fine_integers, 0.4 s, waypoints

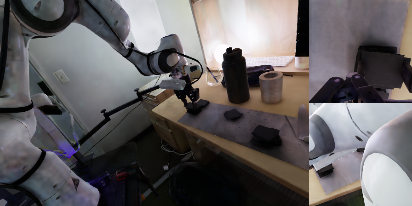R 541 293 54, -2 0 -100, -54 84 1, 51. Camera 387 -373 457, -1 91 -42, 91 -17 -38
54090,29330,5421,8754,-29921,-71,5106

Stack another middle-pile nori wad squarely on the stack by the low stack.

55062,29445,4797,8879,-30096,51,1119
